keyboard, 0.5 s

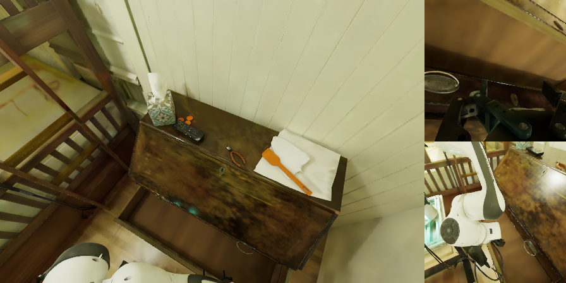R 8 1013 -94, -6 84 54, -100 -7 1, 86. Camera 1021, 0 86 51, 100 0 0

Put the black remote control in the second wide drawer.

> a27 r83 w112 q17 j1
